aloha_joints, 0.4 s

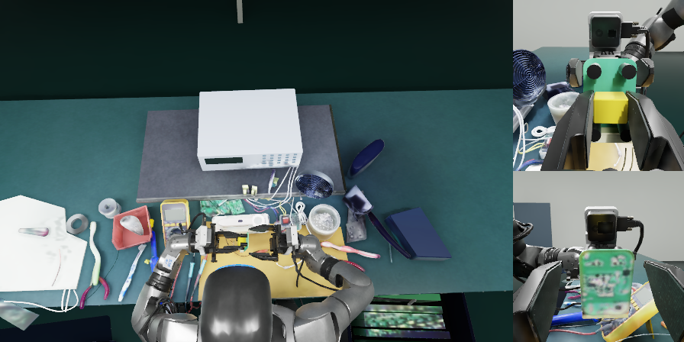R joints -39 -49 68 7 80 -51 62, 212 -20 236, 1 93 38, 100 -1 -1, 60. L joints -21 43 -16 -11 -46 4 -63, 216 16 225, -3 -99 10, -100 3 -1, 24. Camera 22 -18 1067, 43 -2 -90, -4 -100 0
[-0.368, 0.752, -0.271, -0.187, -0.798, 0.065, -1.105, 0.29, -0.677, -0.860, 1.187, 0.123, 1.393, -0.882, 1.074, 0.74]

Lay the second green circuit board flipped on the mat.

[-0.454, 0.806, -0.415, -0.340, -0.661, 0.304, -0.918, 0.00, -0.593, -1.095, 1.176, 0.091, 1.479, -0.842, 1.081, 0.73]
